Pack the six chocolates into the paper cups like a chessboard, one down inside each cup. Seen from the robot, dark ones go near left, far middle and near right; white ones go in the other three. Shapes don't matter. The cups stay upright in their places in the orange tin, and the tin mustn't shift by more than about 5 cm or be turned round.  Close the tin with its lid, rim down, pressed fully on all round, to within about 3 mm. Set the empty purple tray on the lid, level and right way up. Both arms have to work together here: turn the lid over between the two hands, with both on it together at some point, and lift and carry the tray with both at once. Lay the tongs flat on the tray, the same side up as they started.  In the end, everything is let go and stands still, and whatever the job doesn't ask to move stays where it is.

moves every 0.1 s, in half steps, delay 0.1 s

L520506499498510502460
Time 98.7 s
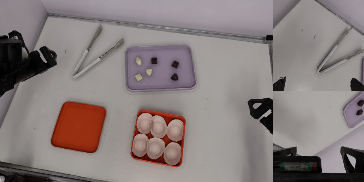C569 R598650289497575566422457546091 L415648337503572569591470528090

L540512499497518506460
L587526498496542513469
L629536499493562521493
L662538500493576525500
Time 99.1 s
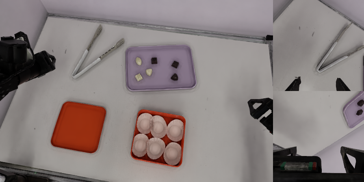C569 R598650289497575566422457546091 L423653336507576565595475518045

L672526507497582525500
L671516511501584522500
L669514508501586522500
L668520504499586522500
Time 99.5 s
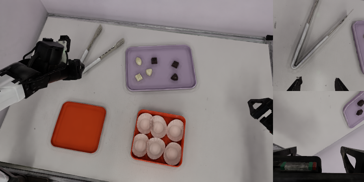C569 R598650289497575566422457546091 L445661336520580556598486485045

L669526499495588525500
L669528493493588525500
L666530490493588525500
L647530482493582525500
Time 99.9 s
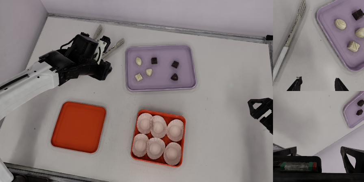C569 R598650289497575566422457546091 L475667339533585541582496443045

L628528479493576523500
L589520474492558519500
L557512476492544515500
L525502474493528511500
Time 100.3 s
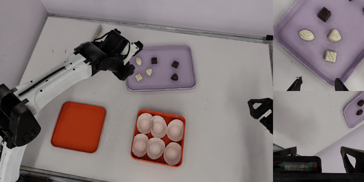C569 R598650289497575566422457546091 L492673339535589529562501422045

L512492482495518505500
L508490483496512503500
L511488488498510498500
L513488492500508498500
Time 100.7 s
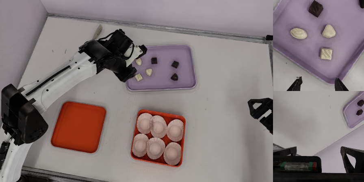C569 R598650289497575566422457546091 L492673337533591525558501419045

L513488494500506498500
L513490494
L509494495
L505500493
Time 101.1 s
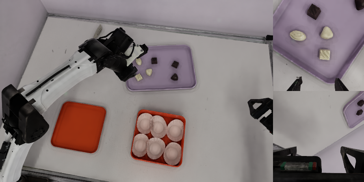C569 R598650289497575566422457546091 L493672337534591525556501417045

L501502496
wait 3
L506518503500502500500
L513534504500502502500
L523558507499504504500
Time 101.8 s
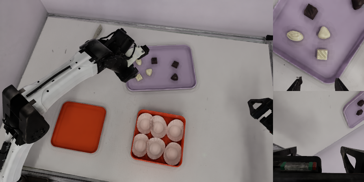C569 R598650289497575566422457546091 L494673336534591523555500417045

L534570510499506504500
L536566513502506502500
L530556512
L522536513
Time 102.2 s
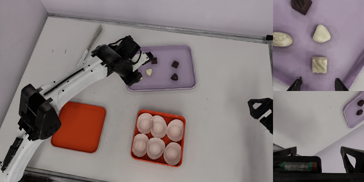C569 R598650289497575566422457546091 L497687336531593519553499415045

L521520521508500497500
L519506522507500495500
L517502520507500495500
L512502515506500497500
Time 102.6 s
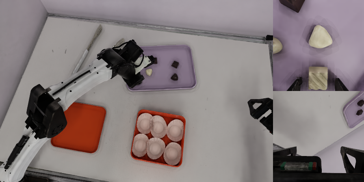C569 R598650289497575566422457546091 L499690337532593519553500415045

L510504511
L509504509
L505504507
L505504505
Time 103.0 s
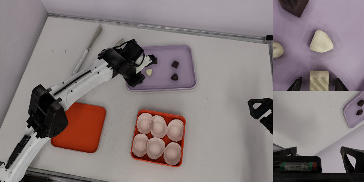C569 R598650289497575566422457546091 L500690338532592520553500415045

L503504506
L503504504
L503504504
L503504504
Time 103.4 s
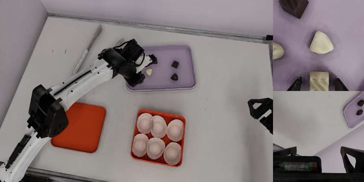C569 R598650289497575566422457546091 L501690338533592520552500415045

L501504504
L498504502
L498504502
L498504502
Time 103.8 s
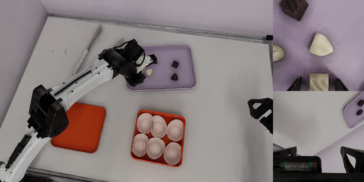C569 R598650289497575566422457546091 L501690339533592521552501415045

L498504500
hold
L498504498
L498504498
L498504498
L498504498500500500493
L498504498500500500493
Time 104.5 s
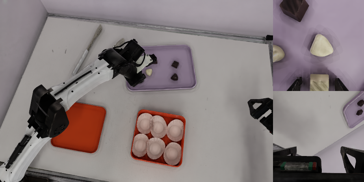C569 R598650289497575566422457546091 L501690339534592521552501415042

L498504498500500500486
L496504497498500502486
L494504497498500502486
L490504497499498504486
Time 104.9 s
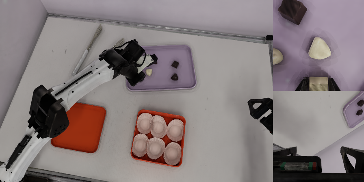C569 R598650289497575566422457546091 L502690339535591522552501414025

L490504499499498504486
L490504499499498504486
L490504497499498504493
L490504497498498502493
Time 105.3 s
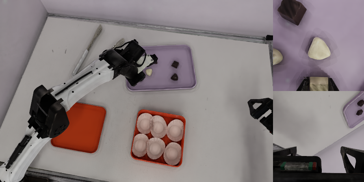C569 R598650289497575566422457546091 L503690339535591522552501414025

L490504499498498502493
L490504499
L487480494
L487456490
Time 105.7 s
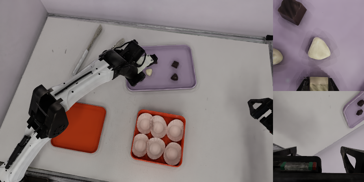C569 R598650289497575566422457546091 L503690339535591522552501414025

L467408478
L449358466
L449322438498512502490
L468290426505524495490
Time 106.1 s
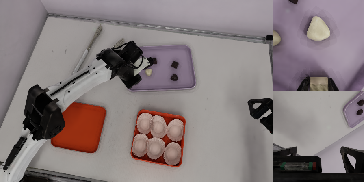C569 R598650289497575566422457546091 L495687333526595517552501415025

L508322394508546497490
L533380356503564504490
L562442328500580512490
L575482310494588519490
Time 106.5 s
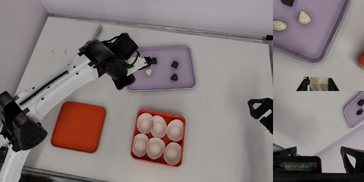C569 R598650289497575566422457546091 L494666317524596512532504405025

L568488327496584517490
L557484355496574513490
L546482405499556506490
L538482438498540500490
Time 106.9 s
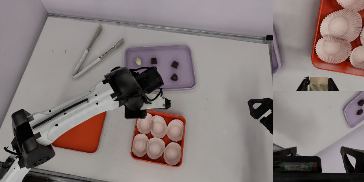C569 R598650289497575566422457546091 L502668292514599501496502400025

L524480469499524496490
L520474485499514492490
L524470495500508488490
L528470496500506486490
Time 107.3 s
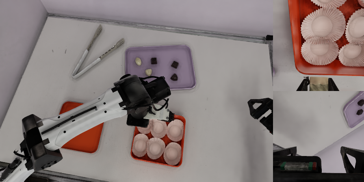C569 R598650289497575566422457546091 L503669287508600499484500401025

L528472496500504486490
L528474496500504486490
L526476495500502486490
L519484493499502490490
